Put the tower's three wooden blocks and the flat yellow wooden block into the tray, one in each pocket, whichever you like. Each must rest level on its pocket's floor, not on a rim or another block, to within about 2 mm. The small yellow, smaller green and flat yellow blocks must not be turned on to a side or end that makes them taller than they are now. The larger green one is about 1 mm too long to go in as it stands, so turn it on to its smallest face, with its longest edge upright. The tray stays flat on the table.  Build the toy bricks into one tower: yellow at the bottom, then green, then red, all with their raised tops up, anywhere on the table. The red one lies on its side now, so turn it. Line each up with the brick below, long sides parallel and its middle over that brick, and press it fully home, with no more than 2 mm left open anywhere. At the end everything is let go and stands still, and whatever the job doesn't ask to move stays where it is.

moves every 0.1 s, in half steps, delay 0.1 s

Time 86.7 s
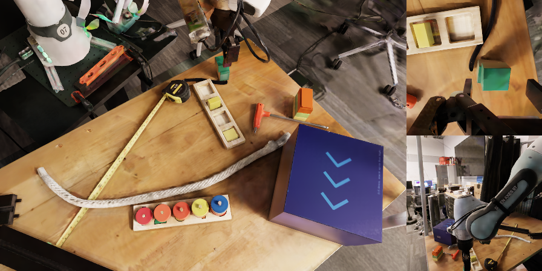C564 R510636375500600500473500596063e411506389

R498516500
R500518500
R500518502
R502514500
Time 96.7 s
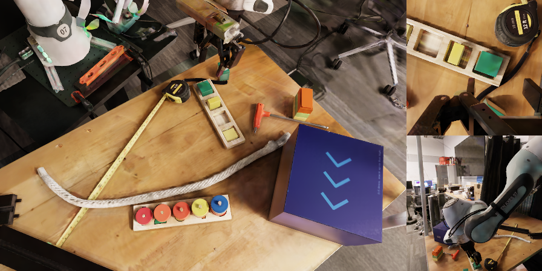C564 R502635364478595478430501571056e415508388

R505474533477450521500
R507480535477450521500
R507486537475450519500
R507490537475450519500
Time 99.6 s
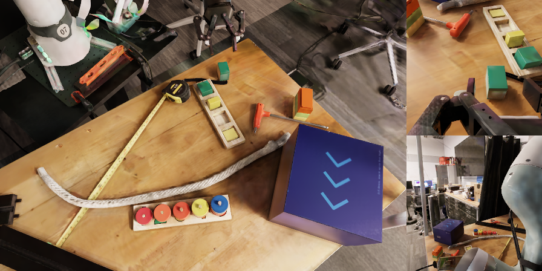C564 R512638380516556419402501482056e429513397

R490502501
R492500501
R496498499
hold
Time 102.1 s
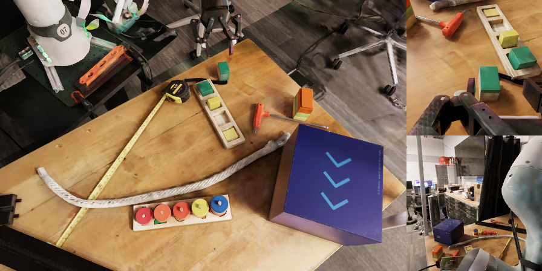C564 R510640378513556418401499483056e429513396

R518552488
R521548493
R523540497
R526534500
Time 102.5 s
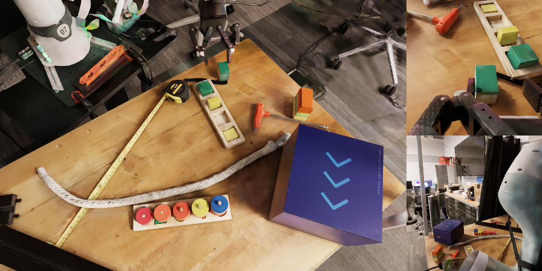C564 R508644375513556418401498484056e431515394

R526528502
R526524504
R525522506
R525520506
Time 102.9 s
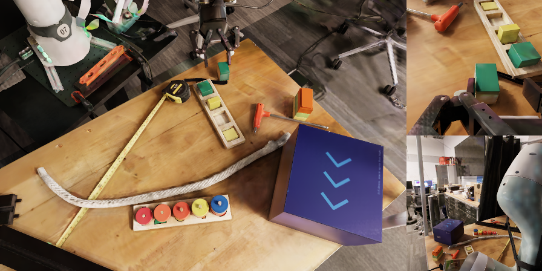C564 R509645374513556418401498484056e432516394

R525520506503496496460
R520520503502498498460
R514516502502498498460
R508510501502500498460
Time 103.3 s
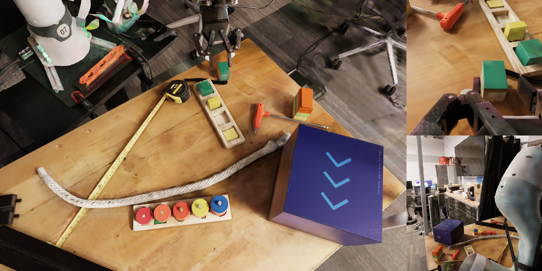C564 R511647375514556418402499482040e434517393

R504502501500500500465
R500498502500500500473
R498498502500500500474
R498498502500500500474
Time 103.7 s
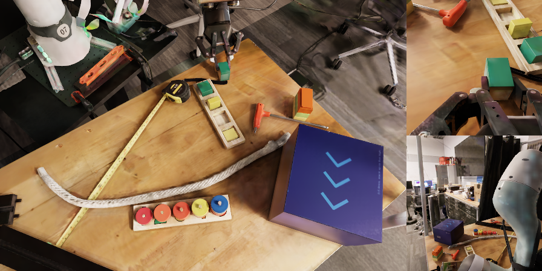C564 R512648375515556419402500482027e435518392

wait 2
R496498499
R496498499
R496476497
R497454495
R496442489512510502490
R490434482525518506490
R490434474535524507490
R491438466542528506490
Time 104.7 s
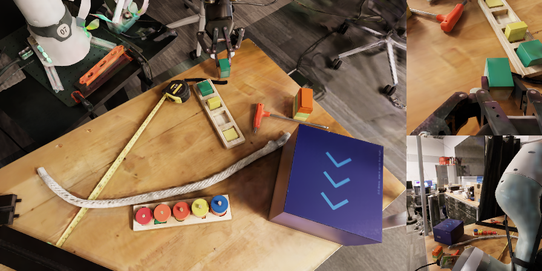C564 R512645375512559420401501486027e432516393

R491446464544530504490
R489454464546530503490
R491462466546528501490
R491464466547528499490
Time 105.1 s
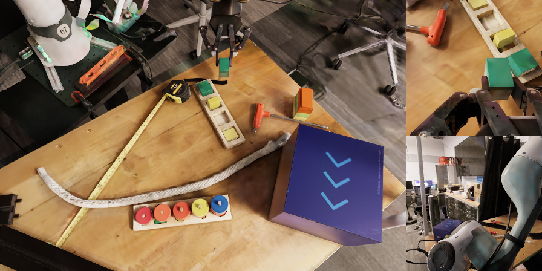C564 R511637369497577436400501506027e423511392

R491466466545528495490
R493468469546528493490
R493468469546528491490
R493470467546528491490
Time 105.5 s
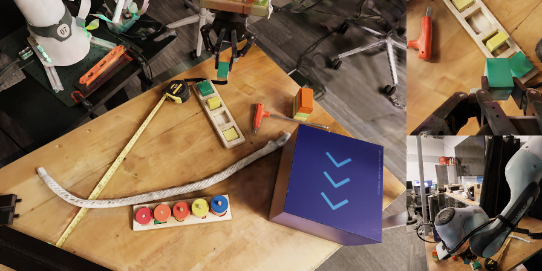C564 R511634364491589454402501521027e418509390

R493470467544526488490
R495472467542526486490
R495472467541526482490
R495472467541528480490
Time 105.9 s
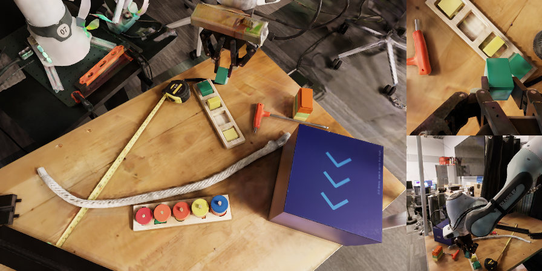C564 R510631357492598480408500540027e414508387

R495472467539528480490
R495474467540526478490
R497476467538526475490
R497476465536526473490
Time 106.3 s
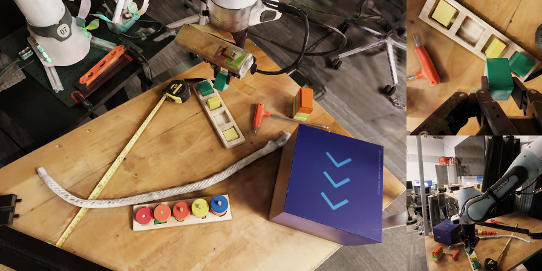C564 R510629352499600499416500554027e410507384

R497478465535526471490
R497482465533528468490
R497490467533528468490
R494498469531528466490
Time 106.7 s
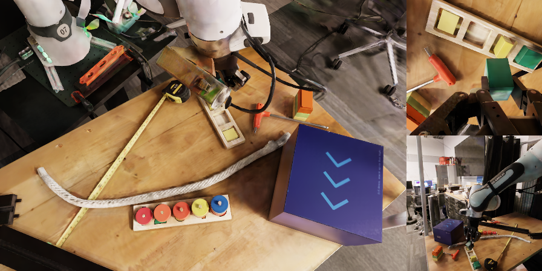C564 R510627345515598516426500567027e406507381

R496508471530526464490
R500516472528526464490
R501528480528528462490
R504534486526528459490
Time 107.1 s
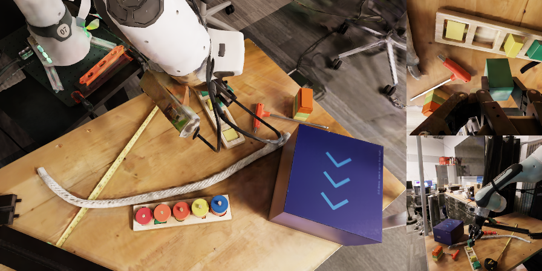C564 R509627338534590526439500579027e403508378

R505540495525528457490
R506540501520526459490
R505528505515518468490
R507522507509512477490
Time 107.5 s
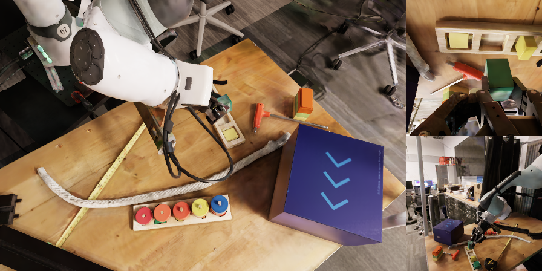C564 R509634336557577530454499589027e397512368

R509514505505506482490
R511510506502504484490
R509502507502502488490
R505502507499500490490
